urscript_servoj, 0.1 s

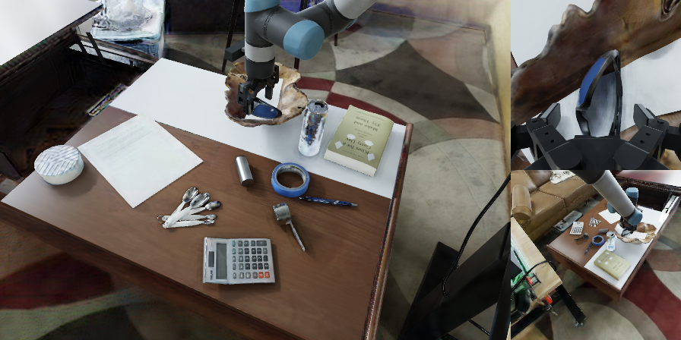R joints -192 4 50 -143 -90 -7, 768 -19 77, 0 0 -100, -7 -100 0, 85. Camera 337 610 691, 37 -53 -76, -81 -59 3
servoj([-3.3429, 0.0699, 0.8643, -2.4977, -1.5712, -0.1275])
rq_move(1)

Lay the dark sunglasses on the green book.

servoj([-3.3427, 0.0684, 0.8646, -2.4974, -1.5712, -0.1272])
rq_move(12)
